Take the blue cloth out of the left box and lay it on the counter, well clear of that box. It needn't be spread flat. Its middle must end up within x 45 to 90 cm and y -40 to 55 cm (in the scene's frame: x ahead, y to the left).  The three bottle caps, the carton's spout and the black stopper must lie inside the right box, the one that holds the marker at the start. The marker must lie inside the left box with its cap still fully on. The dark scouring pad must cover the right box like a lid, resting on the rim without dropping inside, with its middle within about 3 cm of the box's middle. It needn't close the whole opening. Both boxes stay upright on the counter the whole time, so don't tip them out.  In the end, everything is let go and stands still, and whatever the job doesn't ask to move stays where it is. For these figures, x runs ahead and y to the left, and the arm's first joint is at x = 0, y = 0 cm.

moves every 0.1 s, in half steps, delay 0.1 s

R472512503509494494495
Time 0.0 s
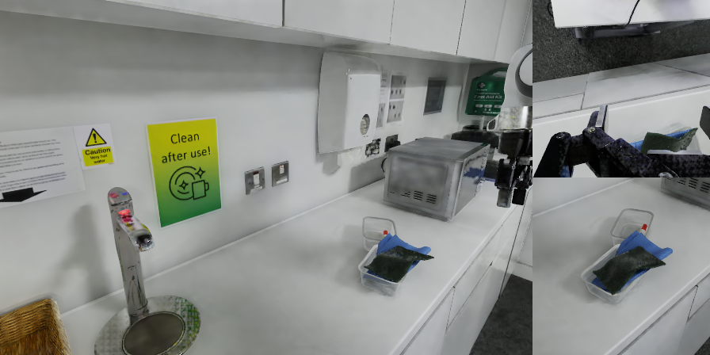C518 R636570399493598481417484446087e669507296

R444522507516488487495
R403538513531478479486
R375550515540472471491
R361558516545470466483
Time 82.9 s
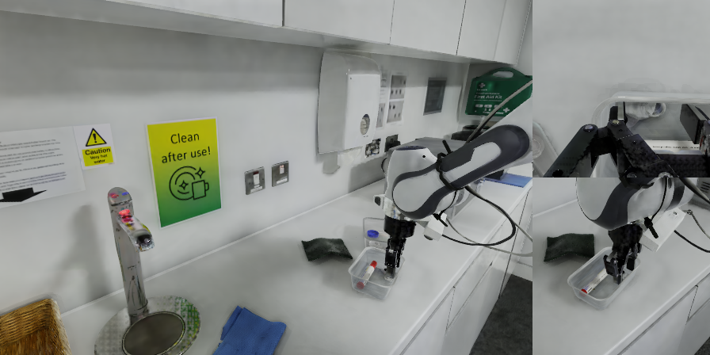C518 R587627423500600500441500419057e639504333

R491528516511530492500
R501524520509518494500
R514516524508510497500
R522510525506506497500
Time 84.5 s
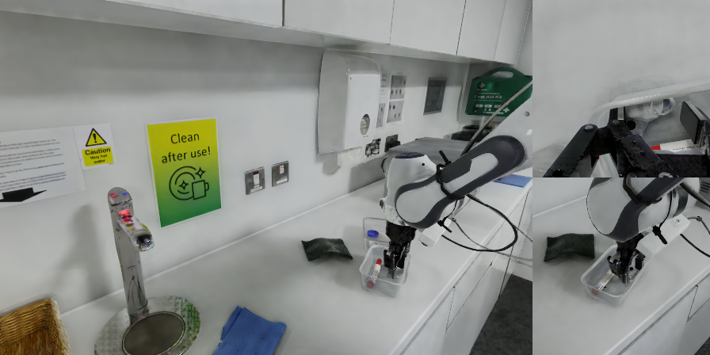C518 R593631428505600505430507429057e639505337

hold
hold
hold
hold
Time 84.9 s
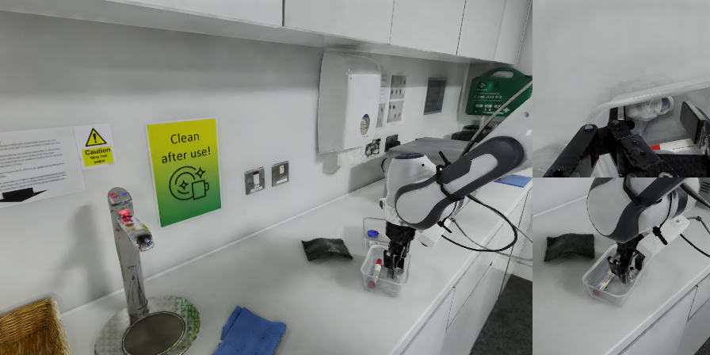C518 R592632428505600505430507429057e639505337

hold
hold
R498500490498488502500
R497500482495474505500
R494500475493470507500
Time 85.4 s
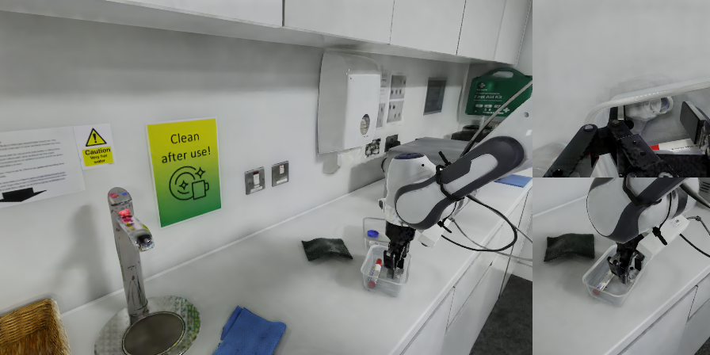C518 R592632428505600505432507427057e639505337

R490498467491470510500
R486494466493478507500
R484492464495482507500
R481490463495488505500
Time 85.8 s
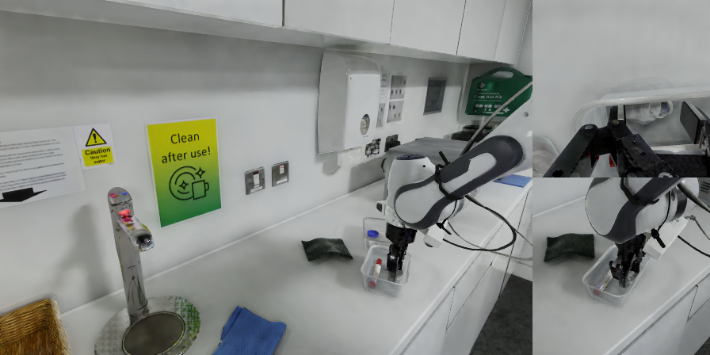C518 R591633426503600502442503418057e639505337

R479490461495490505500
R485490470497494505500
R492490475
R497490480
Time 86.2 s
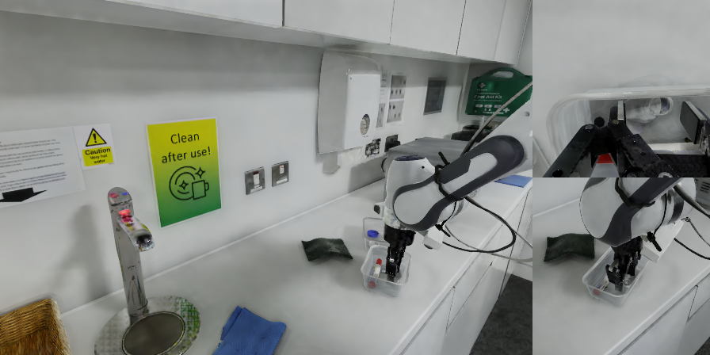C518 R588633423501600501446502416057e638505336

R499490484
R497490484
R497490484
R500492486
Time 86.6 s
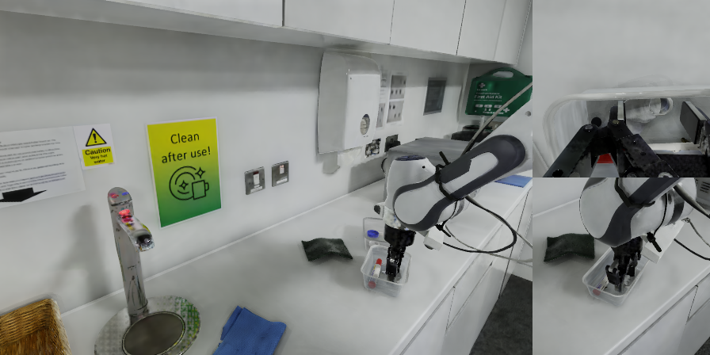C518 R588632422501600501446501416057e639504335

R500494490
R503496493
R504498497
R504500501
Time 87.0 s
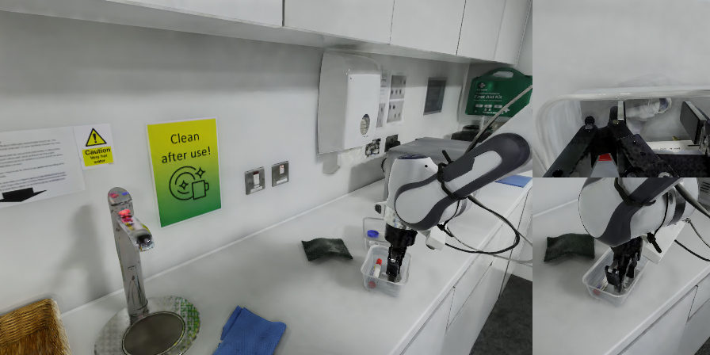C518 R588631420500600501447501415057e639504333

hold
hold
hold
hold
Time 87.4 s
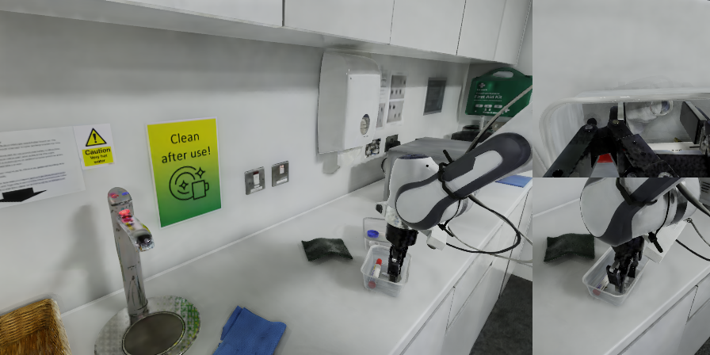C518 R588631420500600501446500416057e639504333

hold
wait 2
R505502505500492500500
R512504508500482500500
R509506507500484500500
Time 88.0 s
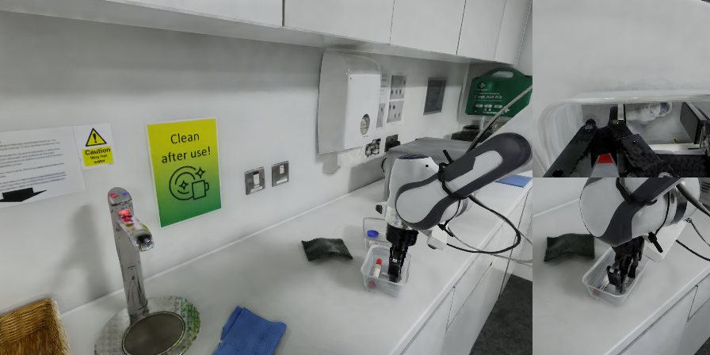C518 R588631420500600500448500414057e639504333

R505508505500490500500
R501508504
R500508502
R500508502500500500460
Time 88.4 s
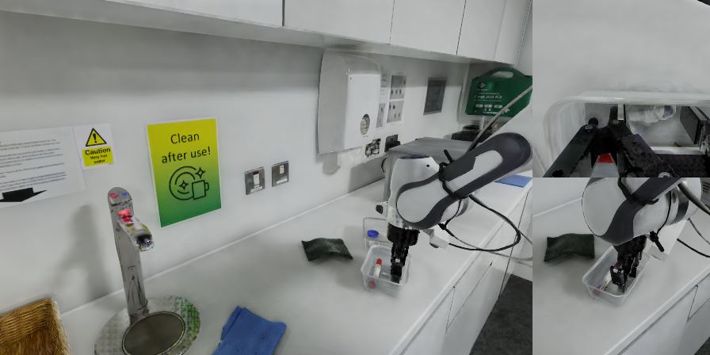C518 R589631421500600500453500412057e639504333

R500508502500500500460
R500508502500500500460
R498506502500500500460
R498506502500500500460
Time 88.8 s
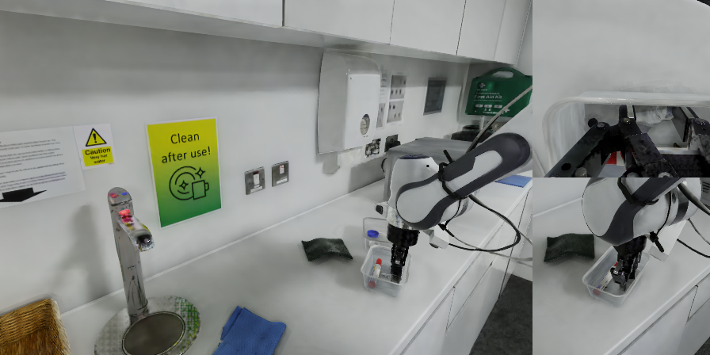C518 R589632421500600500453500412041e639504333

R498506502500500500460
R498506502500500500460
R498506502
R498506502
R498506502
R498506502
R498506502
R495468507
R490432512
R487382531
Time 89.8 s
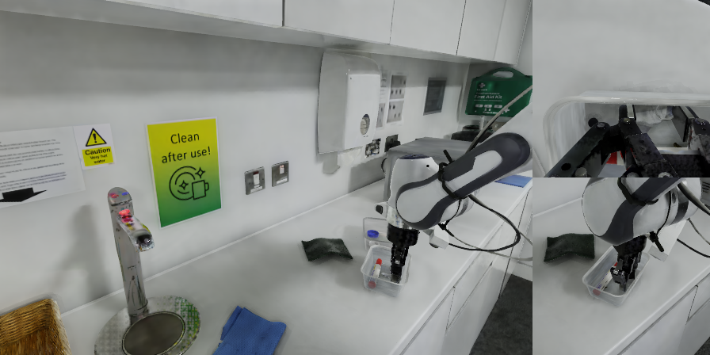C518 R589631421500600500453500412041e639504333

R487342545
R507358586500492500490
R525392622500486500490
R540442651498482500490
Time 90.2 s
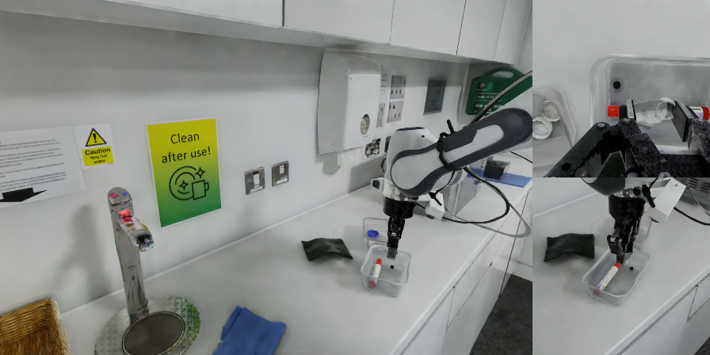C518 R588613430500600501455501411041e640504333

R550478672498480498490
R552500684497478496490
R550506688497478496490
R540522664497480496490
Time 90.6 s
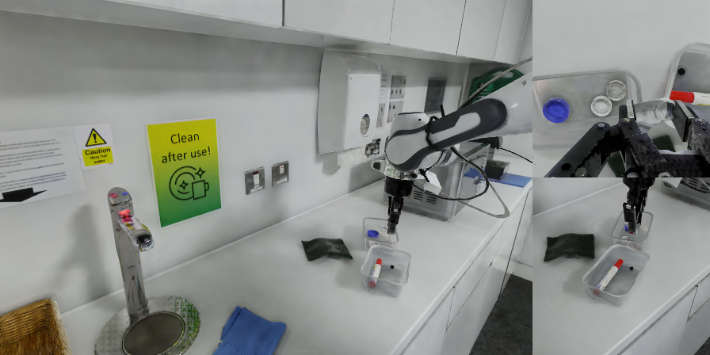C518 R596609453499600501463501407041e639508345

R530538639497484496490
R518560596497488496490
R509574563497494496490
R505582540
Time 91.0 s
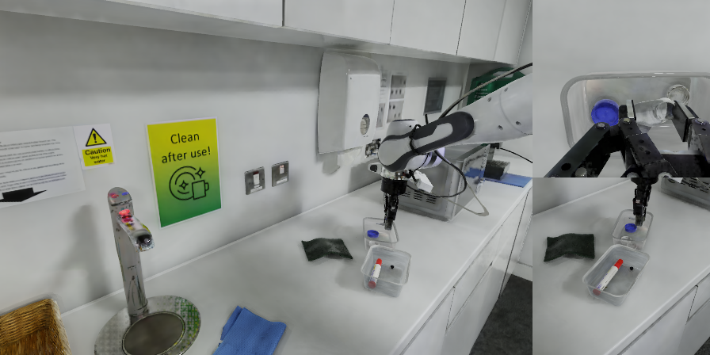C518 R602618471499600499470499405041e638516362

R503582532
R502552526506498499514
R502522522506498499512
R501496518506498499512
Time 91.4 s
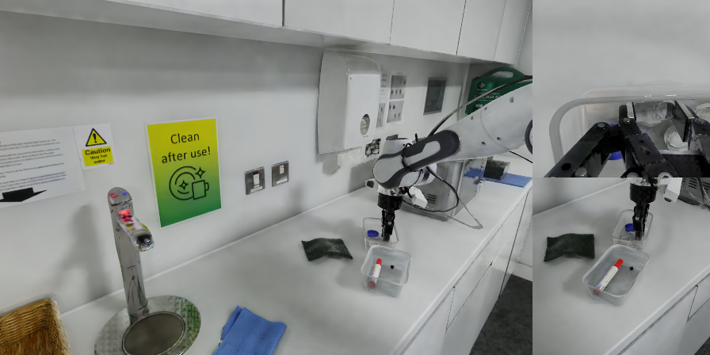C518 R602632473499600497471497404044e636521369

R501484516508498499506
R501484516508498499500
R501484516506498499500
R500486510
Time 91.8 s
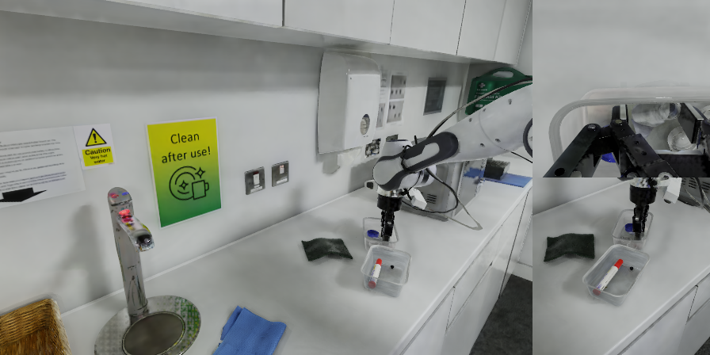C518 R602632474500600498471498404053e636522370

R499488506
R500492502
hold
hold
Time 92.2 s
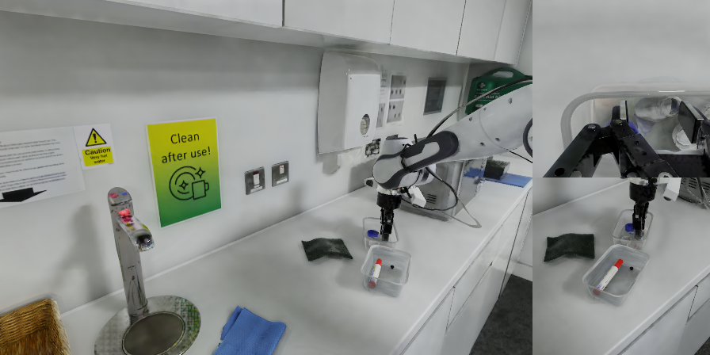C518 R602631476500600500472500404053e636522370

R499498496
R499498496
R499498496
R499500496
R499500496
R499500496
R499500496
R499500496
R501500496
R501500496
R501500496
R501500496
R501500496
R501500496
R501500496
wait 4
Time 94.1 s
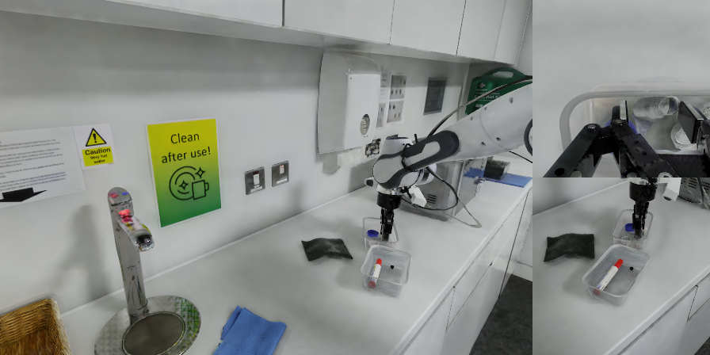C518 R602630475500600500472500404053e636521369

hold
R494466501
R490432502
R480392491500498500500
R472364480502494500500
R472388464502470500494
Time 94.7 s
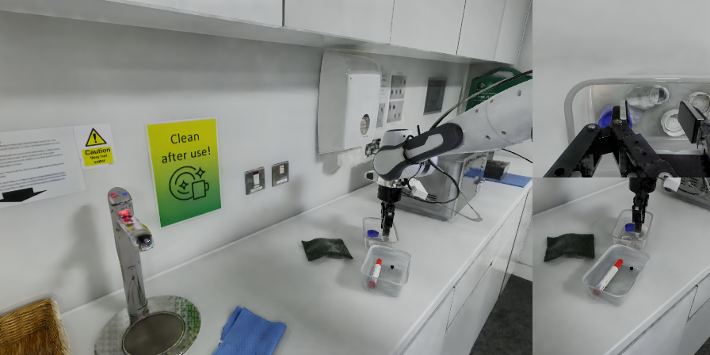C518 R601621474500600499473499404053e637519366

R475422451502446498494
R481464434502428498490
R487492421501420496495
R491504412501418496491
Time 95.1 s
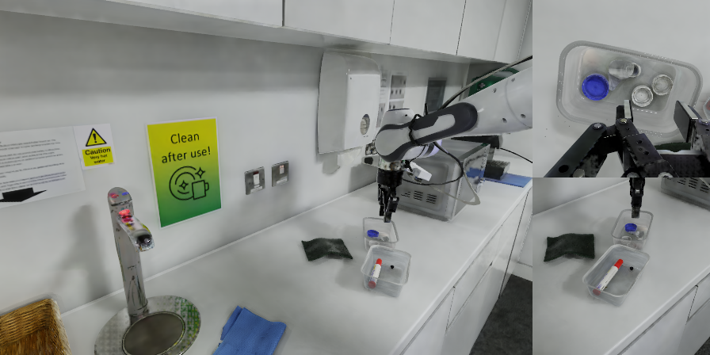C518 R597608465501600500503500400041e638513356

R493504410504416497495
R493502412506416499491
R493500412508416499495
R493500414508416501490
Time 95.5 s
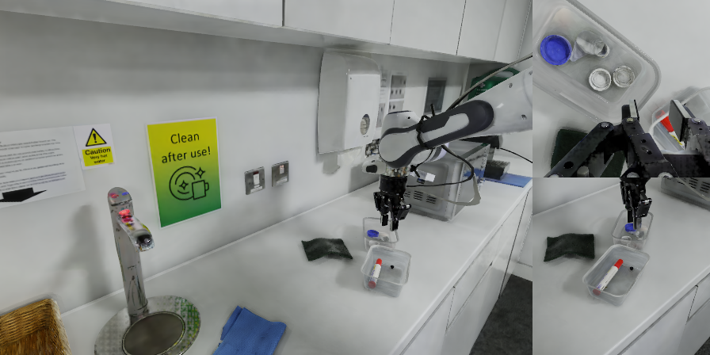C518 R595609452503600499539497408034e639508348

R492500416508416501494
R492506428508416501490
R489512437509416503494
R486534454507440503500
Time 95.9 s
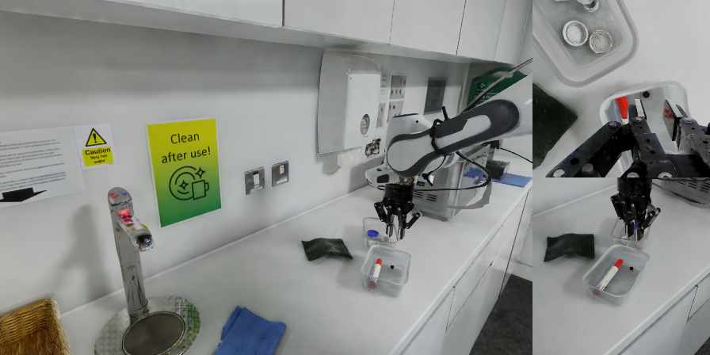C518 R594609439505600501574497433023e640505337

R484556466507464505500
R485546484505482505500
R487530498505490505500
R488510510505494507500
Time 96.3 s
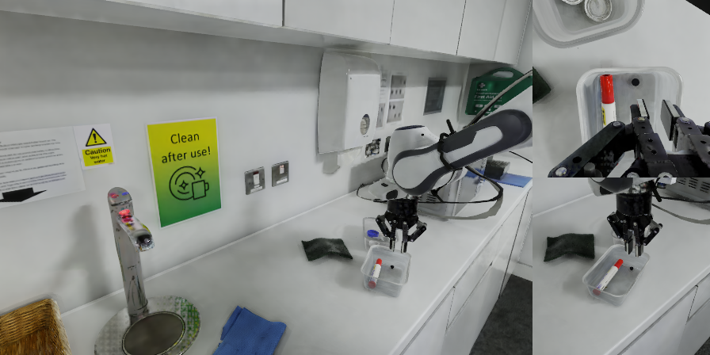C518 R594616431505600502586496448020e640504333

R487500516507496507500
R487496516505498507500
R487496516505498505500
R488496512503500506500
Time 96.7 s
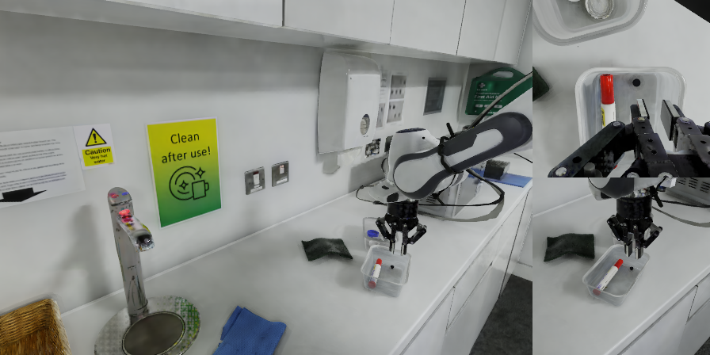C518 R593617432504600503587498450020e640504333

R491498510
R493500505
R496500503
hold
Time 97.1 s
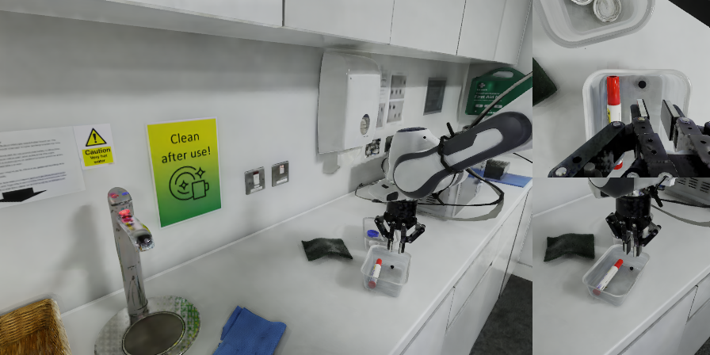C518 R593616433503600505587500450020e640504333

hold
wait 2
R500526502
R500552502
R501568504
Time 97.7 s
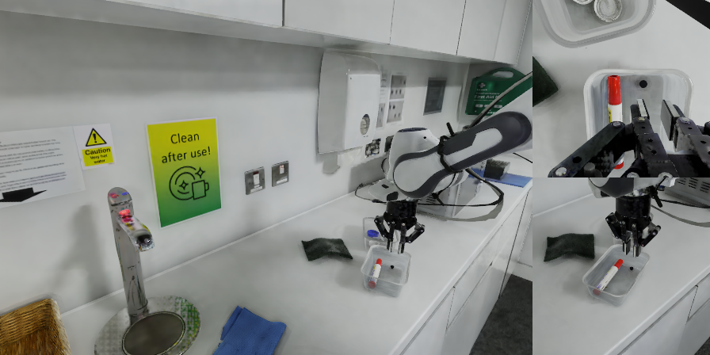C518 R592617433502600504586500450020e640504334

R501574504
R501570504
R501566506
R503544506
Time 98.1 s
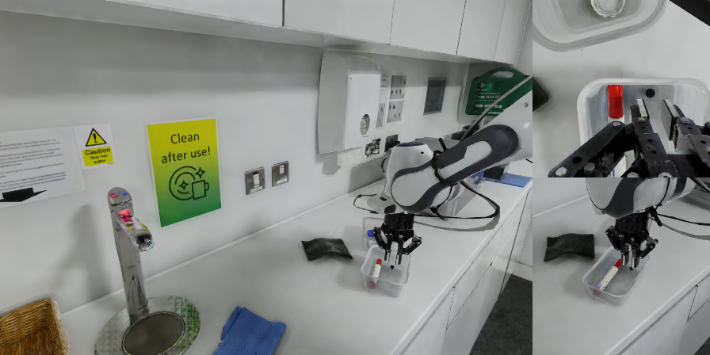C518 R592627433501600503586501450020e639505339

R505526503
R507512503
R506504501503500495500
R506502501503500495500
